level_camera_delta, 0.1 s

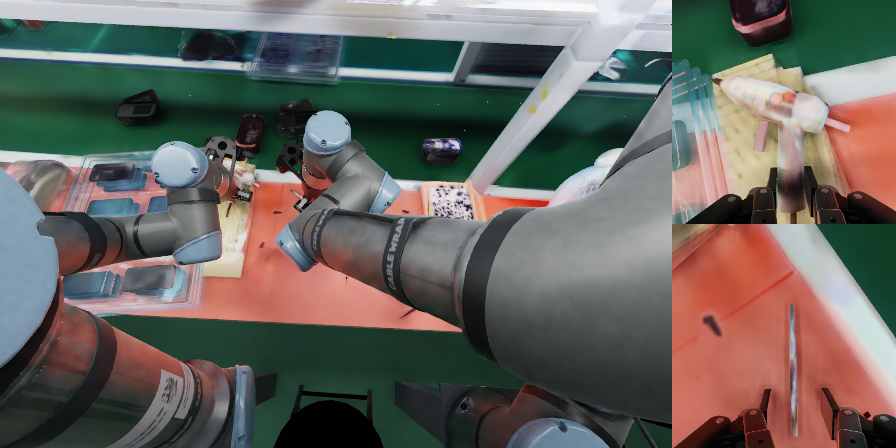R -69 657 375, -16 98 12, 63 0 78, 45. L -282 638 396, -10 91 39, 95 21 -23, 26. Camera 673, -2 90 43, 100 2 0

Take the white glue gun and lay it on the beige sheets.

R499501500500499500460 L500502499500500500512
